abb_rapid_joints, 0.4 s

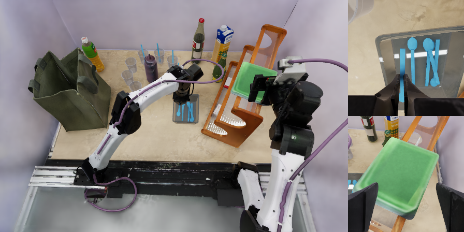R joints -15 43 68 -38 -13 -8, 254 -336 369, 97 -3 -24, 0 -100 9, 90. L joints -47 140 133 -68 -15 -40, 362 -52 73, 35 1 -94, -9 -99 -4, 5. Camera -144 -34 890, 46 1 -89, 2 -100 0
T_ROB_R: MoveAbsJ [-14.6,43.0,68.1,-38.2,-12.6,-8.2], vmax, fine, tool0;
T_ROB_R: g_MoveTo 90.4;
T_ROB_L: MoveAbsJ [-46.8,140.4,133.3,-68.4,-15.3,-39.8], vmax, fine, tool0;
T_ROB_L: g_MoveTo 5.3;

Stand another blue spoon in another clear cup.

T_ROB_L: MoveAbsJ [-46.8,137.9,132.0,-68.5,-15.4,-39.8], vmax, fine, tool0;
T_ROB_L: g_MoveTo 0.0;
